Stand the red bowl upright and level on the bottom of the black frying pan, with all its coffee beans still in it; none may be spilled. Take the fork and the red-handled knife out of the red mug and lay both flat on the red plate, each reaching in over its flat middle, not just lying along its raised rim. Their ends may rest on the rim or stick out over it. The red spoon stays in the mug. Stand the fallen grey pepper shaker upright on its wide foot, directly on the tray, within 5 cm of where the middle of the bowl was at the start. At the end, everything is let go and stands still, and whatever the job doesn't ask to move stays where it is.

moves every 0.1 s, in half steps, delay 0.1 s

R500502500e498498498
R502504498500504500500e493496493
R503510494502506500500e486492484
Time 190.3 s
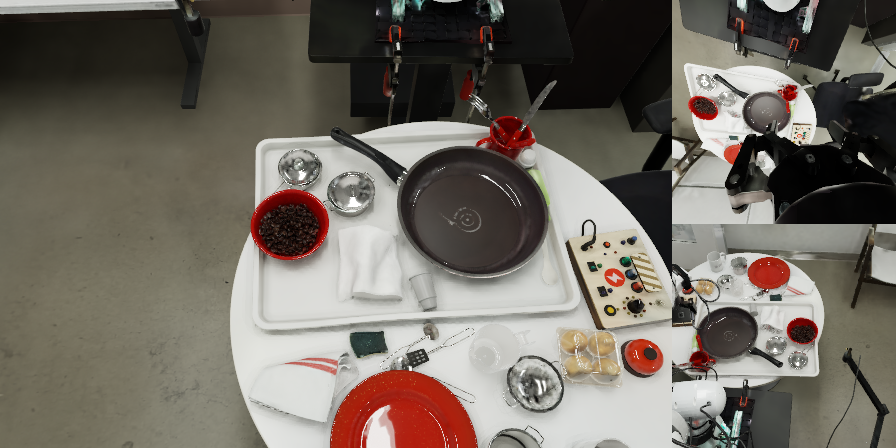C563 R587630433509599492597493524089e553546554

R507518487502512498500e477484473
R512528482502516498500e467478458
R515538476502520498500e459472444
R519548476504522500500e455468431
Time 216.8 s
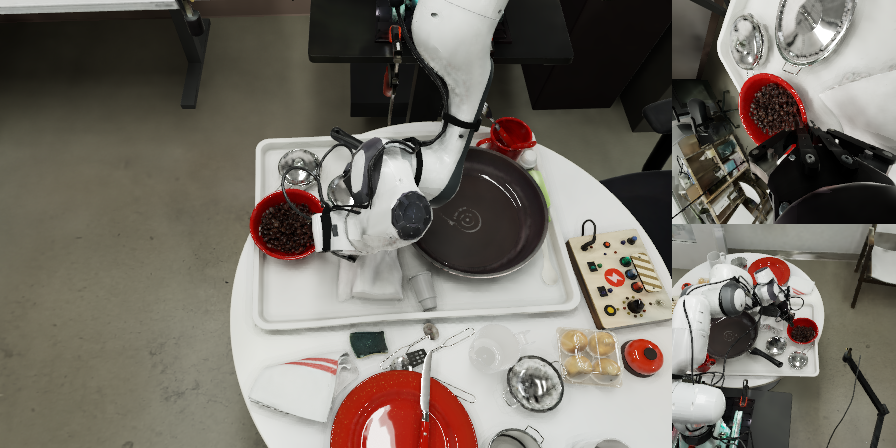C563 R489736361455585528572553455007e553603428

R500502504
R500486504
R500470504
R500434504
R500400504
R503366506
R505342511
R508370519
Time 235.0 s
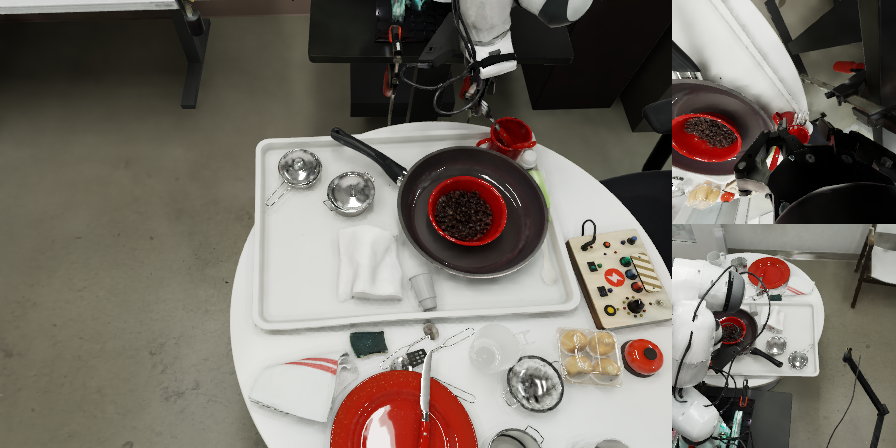C563 R579717434521598501552487584058e544554455

R507516487498502498460
R503512488498502498460
R503510490498502498460
R501510490500502498460
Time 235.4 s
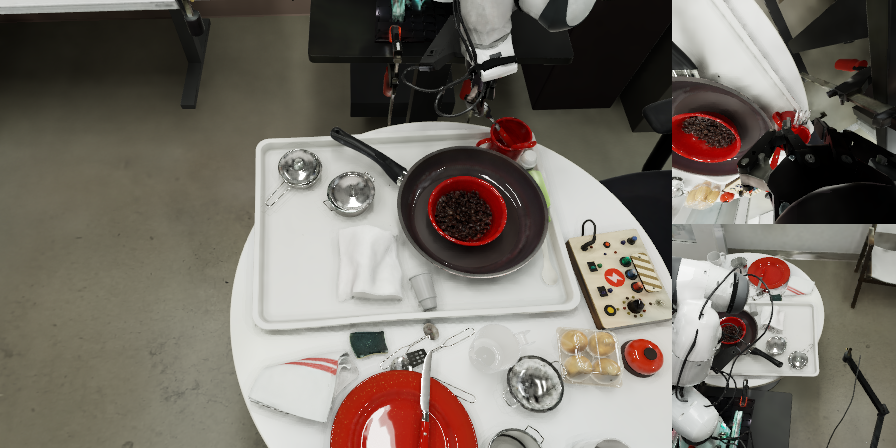C563 R580717434522598501552488584037e542556454

R503510492500502498463
R501508494500500498473
R500506498500500500477
R502504500500500500477
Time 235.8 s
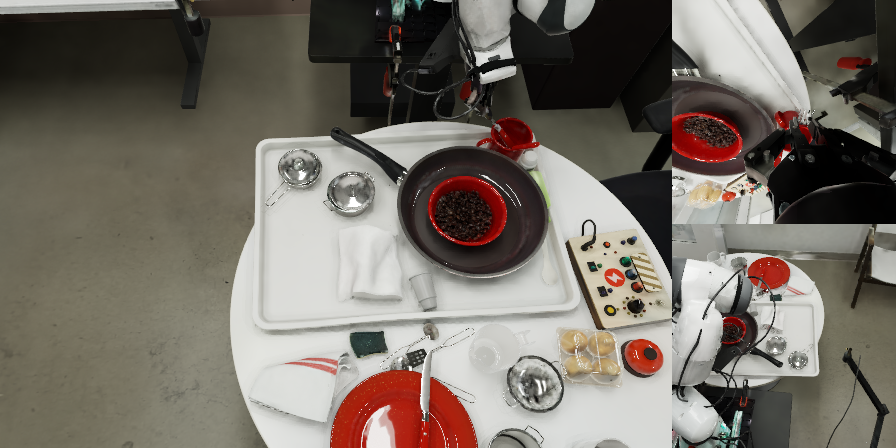C563 R580718433522597500553488584024e540557453

R502504502500500500477
R504504502
R502504504
R502504504
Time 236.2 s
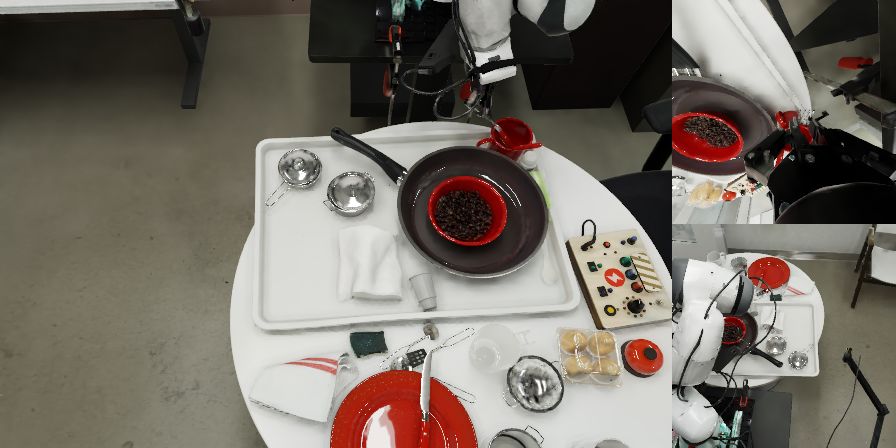C563 R580718432522598500553488584024e539558453

R502504504
R495486507504500500490
R485470512506500499490
R476452517508498499490
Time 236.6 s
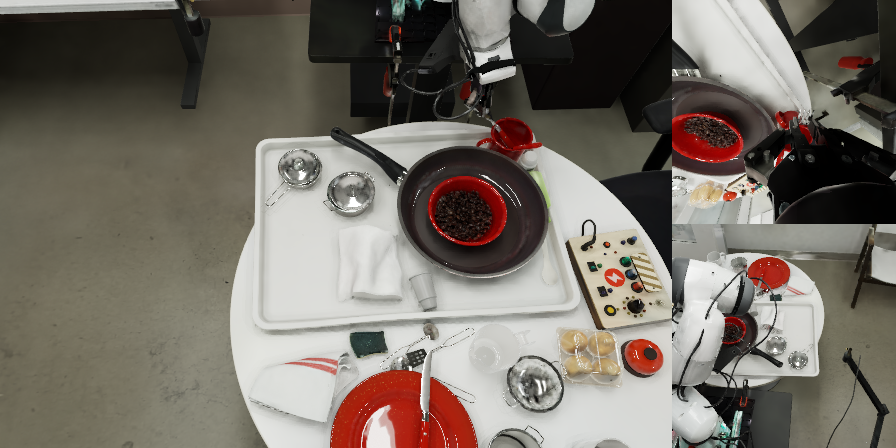C563 R580718433523597501554487583024e541556454

R468432520508498499490
R469408514506498501490
R473390513
R483380510
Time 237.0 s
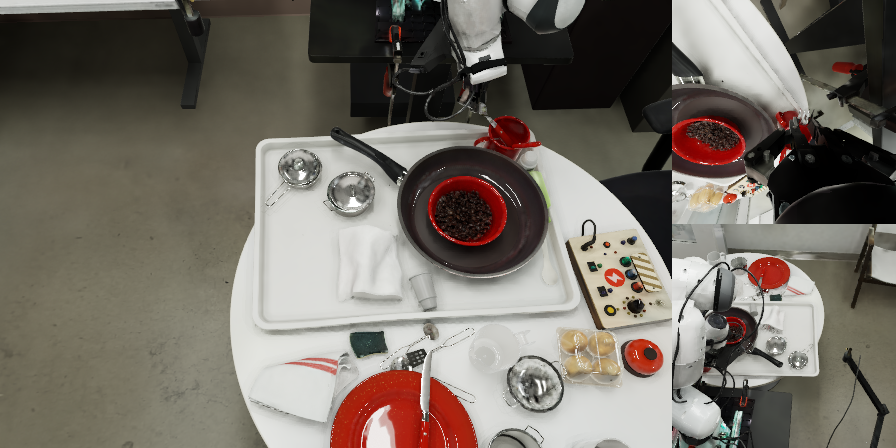C563 R575713432525597504552483584024e551547463

R491376511
R493378513
R496382515
R494384517501502506490
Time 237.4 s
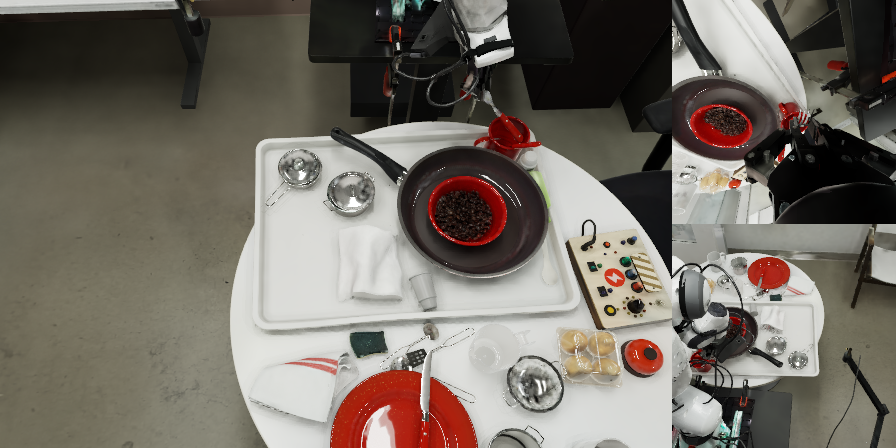C563 R575699429525597504551483584024e560537480

R494384517499502506490
R494366515497502506490
R491348511497502506490
R490378517497504508490
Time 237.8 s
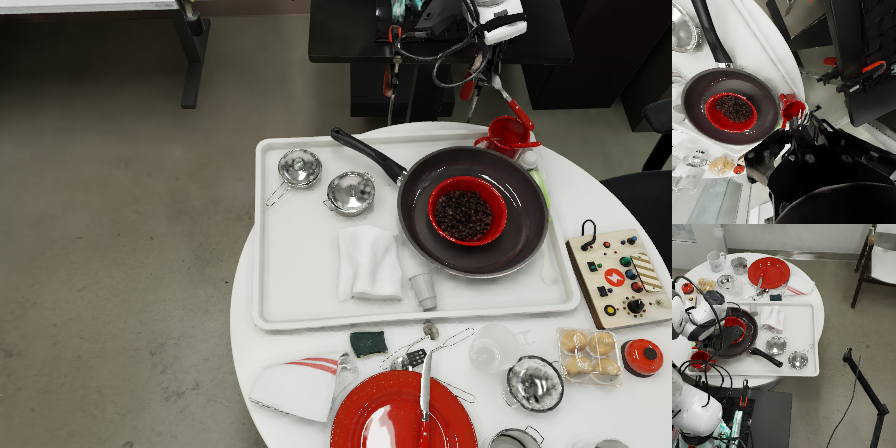C563 R576683426526597502551485585024e567533499

R489416524499504508490
R488456534503504508490
R490482537507504505490
R492492535507504505490
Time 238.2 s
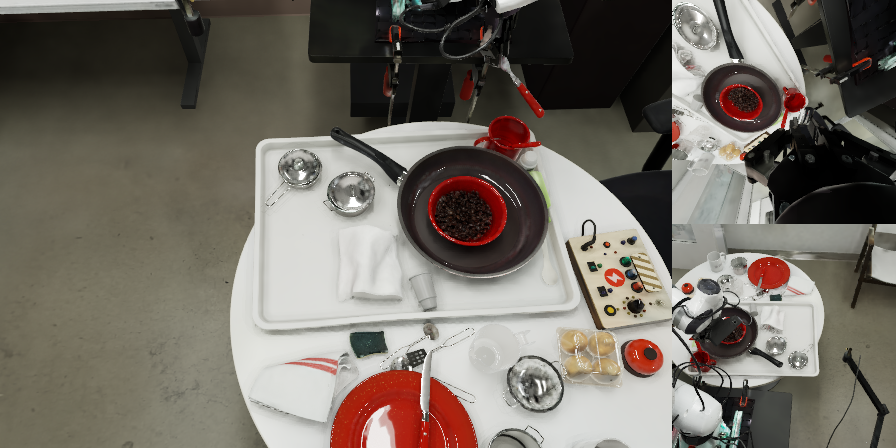C563 R575673425524597498551489585023e572532513

R494494533507504505490
R495492525504504503490
R498490514
R501490508
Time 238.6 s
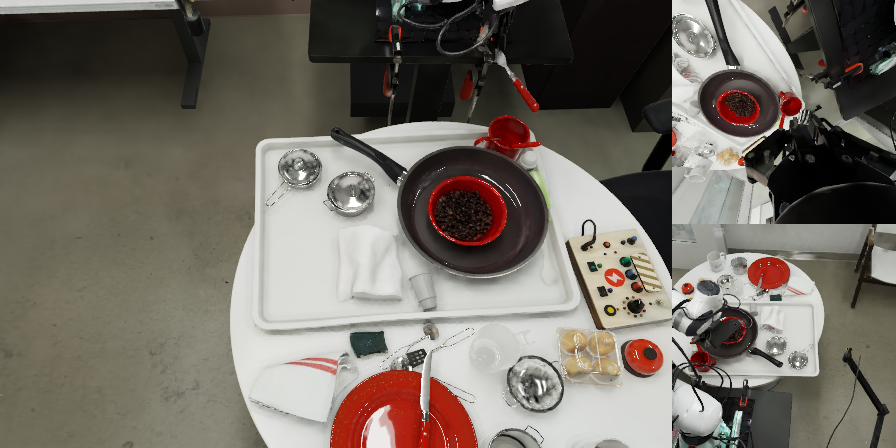C563 R574673429523597501552486584023e573533515

R502494502
hold
hold
hold
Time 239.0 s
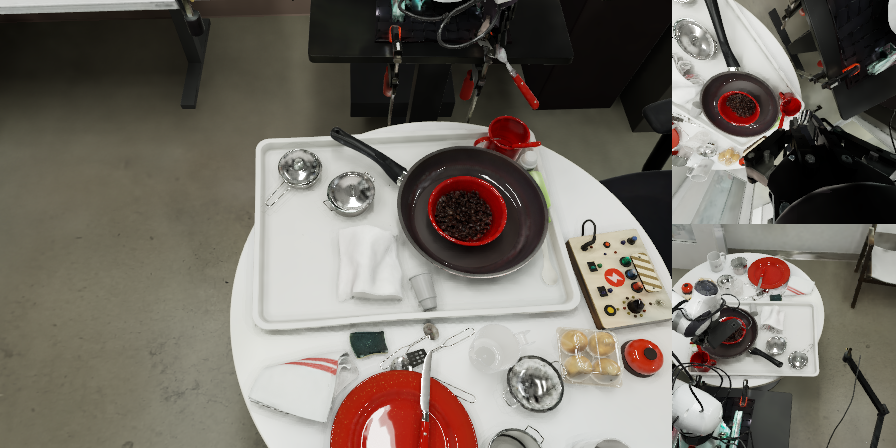C563 R574672430522597500553487584023e574533518

R500504498
R502504498
R502504498
R502504498
R502504498
R502504498
R502502496
R502500496
R499498494
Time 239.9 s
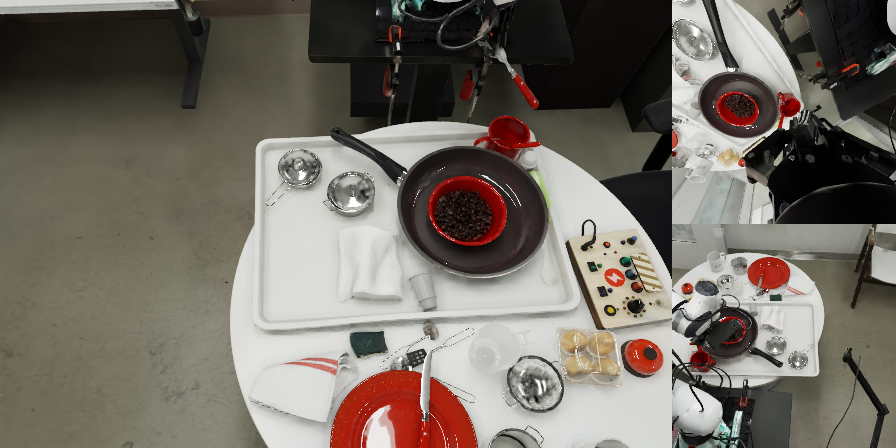C563 R574673430523597501553486584023e573533518

R499498494
R499498494
R499498494
R500500496
hold
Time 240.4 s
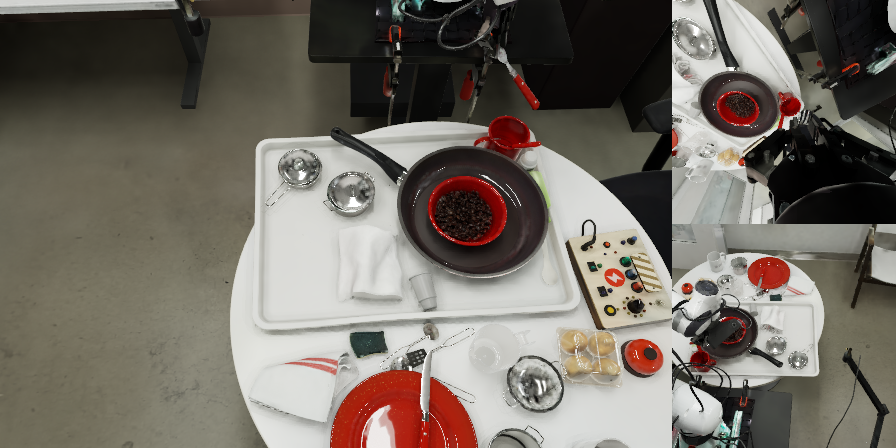C563 R574673429523597501553487584023e573533517

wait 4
R499498492e499500494
R501496472498504500490e492498481
R501490439496510500490e483494460
R501488403494518501490e470494431
R498486367492526499490e458494400
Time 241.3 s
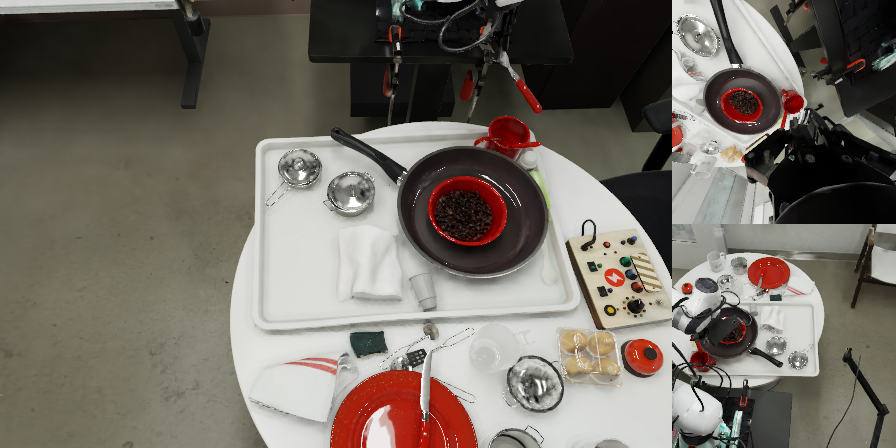C563 R574671423522597497555490583023e571532513

R496490333492536497490e446500371
R493498303489542495490e437508346
R484510278489550495490e431524325
R471526260487556493490e431542307
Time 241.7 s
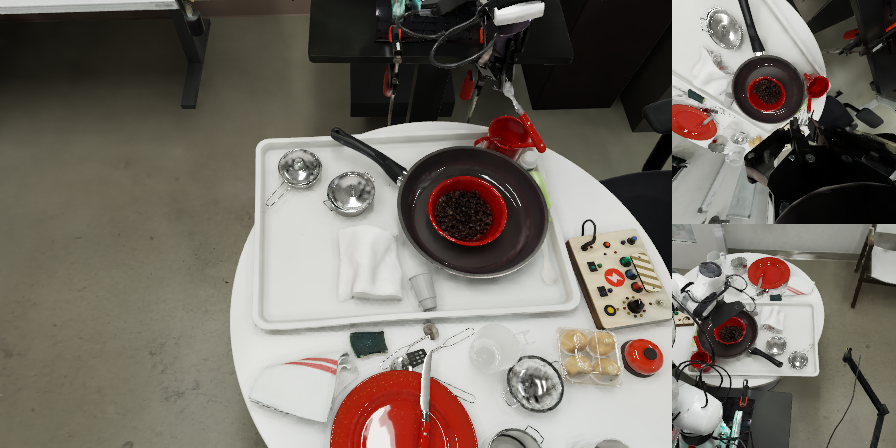C563 R571667396521597485570496572023e565533497

R456544247485560494490e433564296
R441564241483564492490e437588292
R423580241481568492490e441610296
R446568315487548493490e460590352
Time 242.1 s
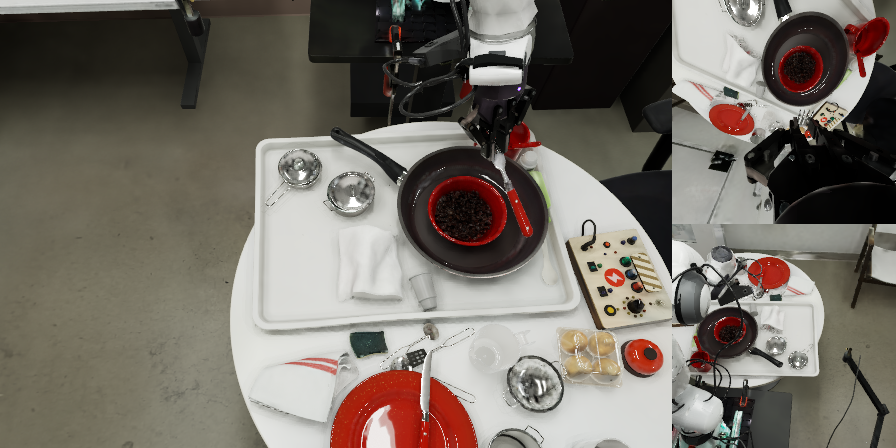C563 R561672361515594469588501547023e556541472

R440578320485548494490e469606359
R434584319479552494490e476622366
R420592306473558495490e482644363
R415610313471556497490e486666367
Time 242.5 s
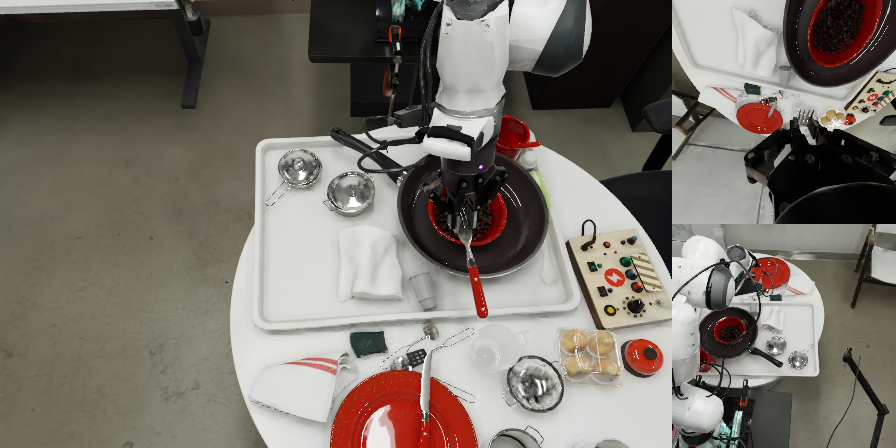C563 R548684336507590458597503522023e550558451

R419620328469552498490e491678378
R430620349467546496490e498682396
R446612369467538496490e502678417
R460596388467532496490e507666437
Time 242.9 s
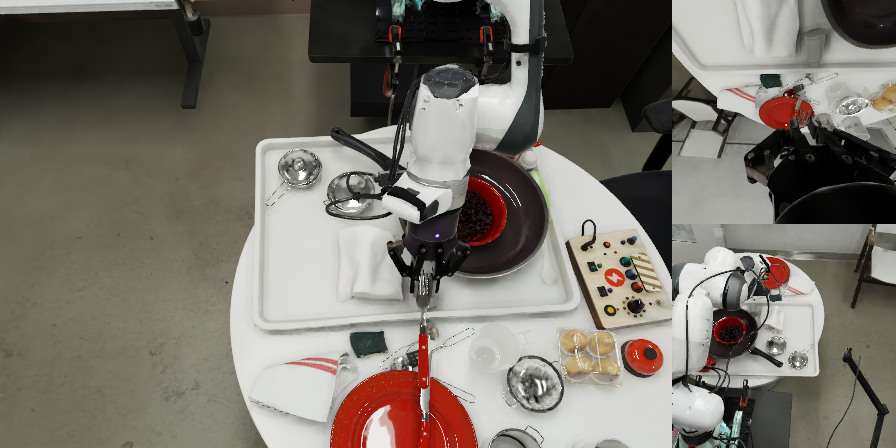C563 R534703317495584445600504498023e548580436

R475578406471526495490e511648454
R487560423473520495490e512626468
R497540438477514497490e512598478
R502520451483510496490e510568487
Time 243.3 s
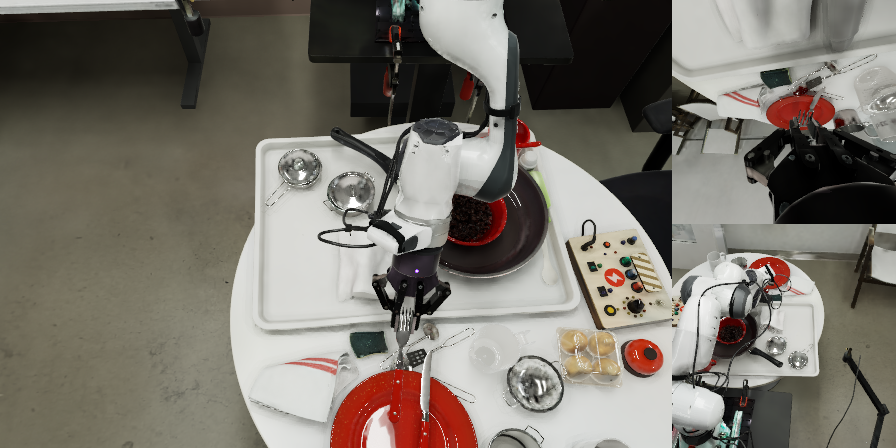C563 R529716308490577437599503488023e548599430

R504502463487508495490e509540493
R507490471491506495490
R509484477493506495490
R510482481495506495490
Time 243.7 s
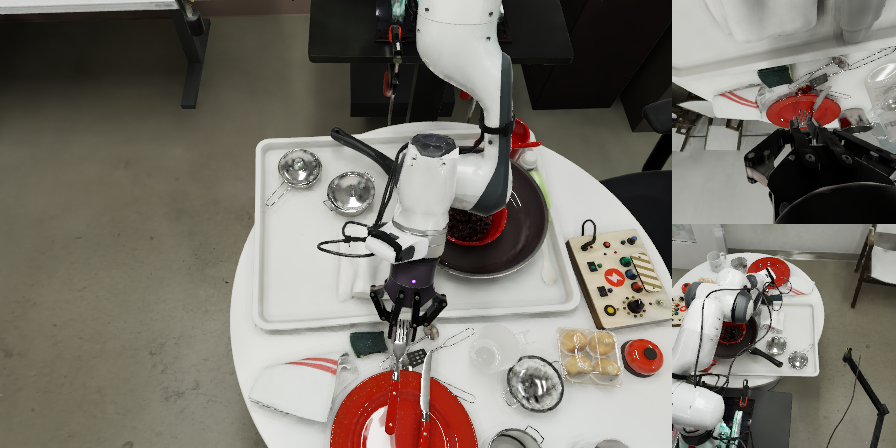C563 R528718305489575434599503487023e548605429

R510484485495506495490
R511486489497506494490
R511490491498504496490
R507494495
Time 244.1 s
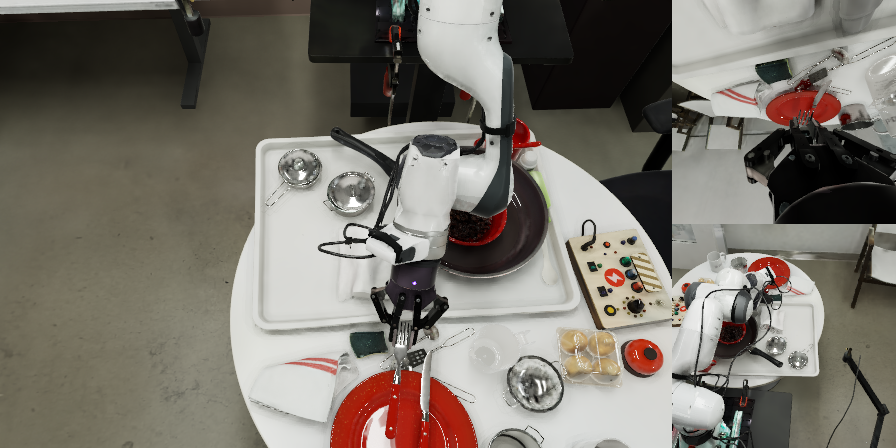C563 R529717303489574433599501485023e548605429

R504498498
hold
hold
hold
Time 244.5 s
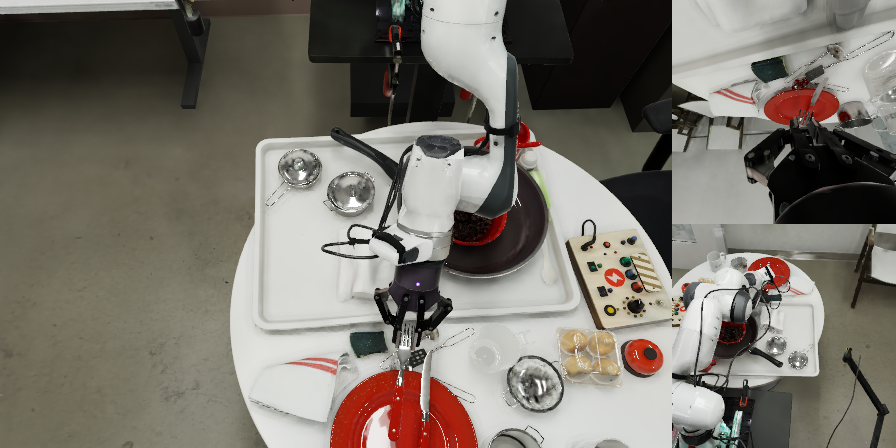C563 R530716303490574433599500484023e549605428

hold
hold
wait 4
R499528488
R497554474
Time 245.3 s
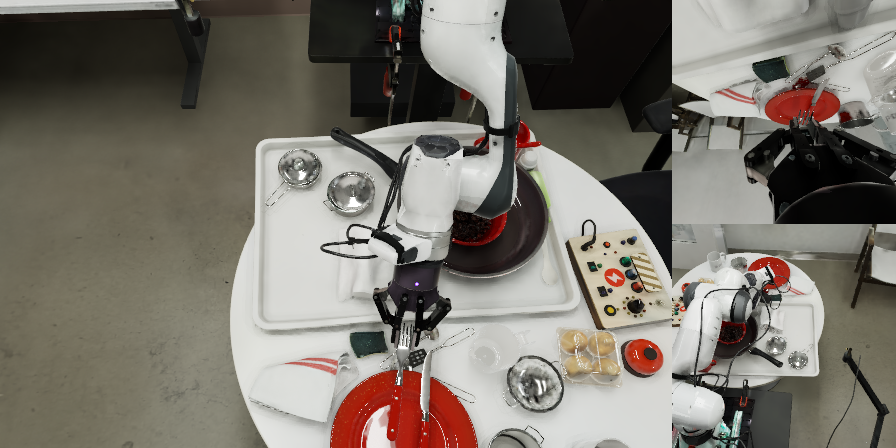C563 R530717303489574433599500484023e549607428

R499556474
R498562470
R498562466
R497566460
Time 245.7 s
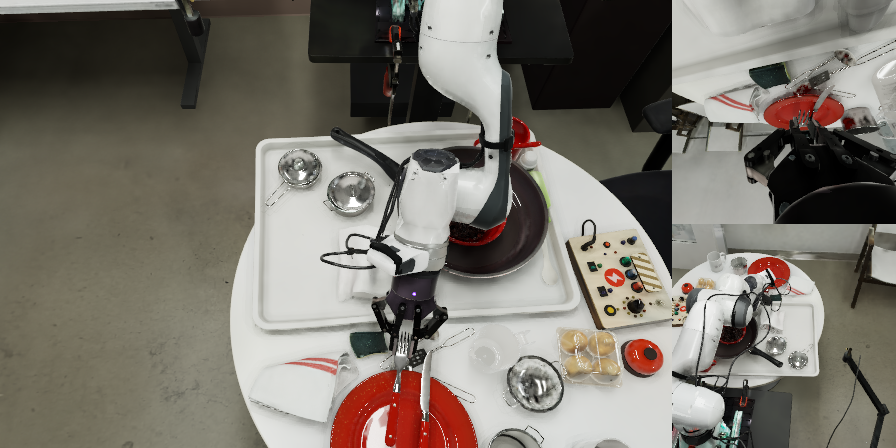C563 R529725301489574433599501485023e549616428

R495570456
R495560460
R496548464
R497534472
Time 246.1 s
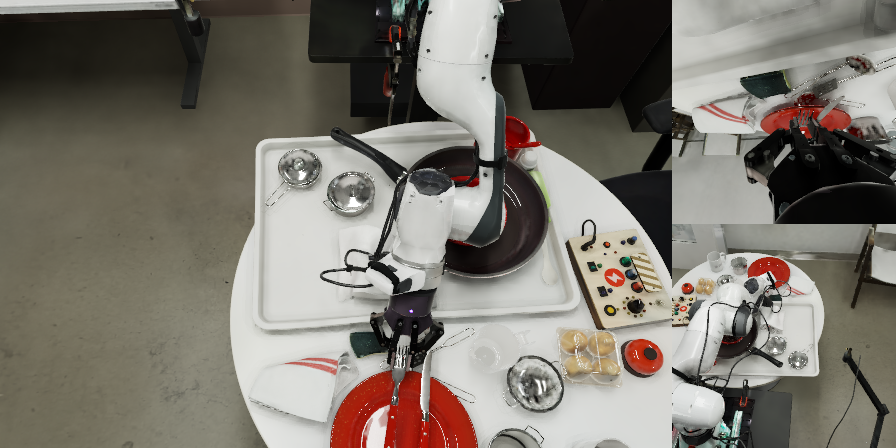C563 R529734297489574434599501485023e550629430

R495522476
R496514482
R494508487
R493506493502502498517
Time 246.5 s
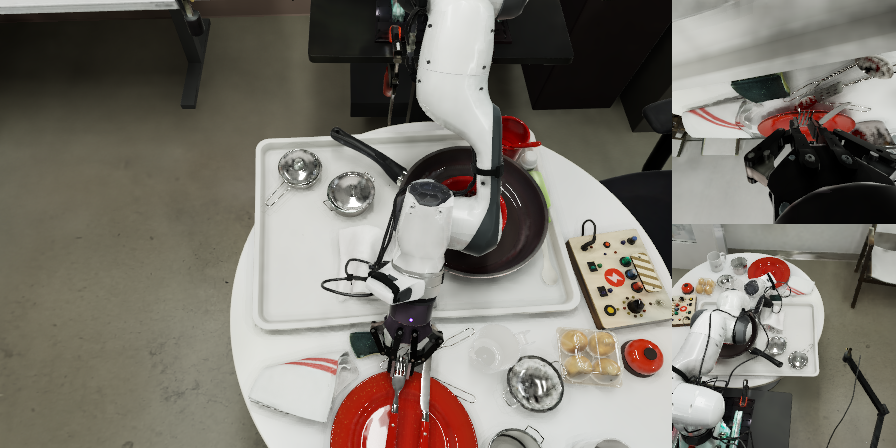C563 R529737294489573433599501485023e551638431

R493504495502502498517
R494504497502502498517
R492504499504502498510
R492506501
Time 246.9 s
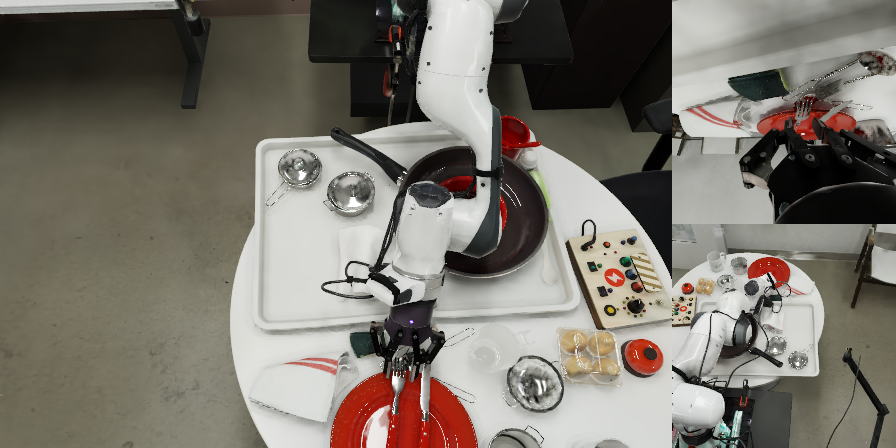C563 R529737293489573432599501485041e551640432

R492504501
R494504501
R496502502
R496502502
